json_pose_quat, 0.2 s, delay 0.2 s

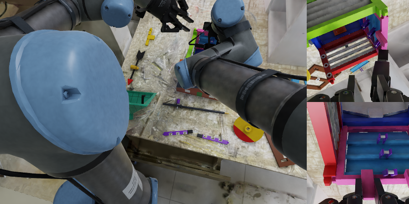R 675 -41 253, 54 -4 -84, 7 100 0, 15. L 614 80 340, 14 -67 -73, 90 -22 38, 27. Camera 91 7 885, 36 21 -91, 23 -96 -13
{"right": {"position": [0.675, -0.041, 0.253], "rotation": [0.283, 0.037, 0.959, -0.009], "gripper": 0.015}, "left": {"position": [0.614, 0.080, 0.340], "rotation": [0.341, 0.768, 0.522, -0.143], "gripper": 0.027}}

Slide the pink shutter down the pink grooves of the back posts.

{"right": {"position": [0.675, -0.041, 0.248], "rotation": [0.283, 0.036, 0.958, -0.009], "gripper": 0.000}, "left": {"rotation": [0.341, 0.769, 0.522, -0.144]}}
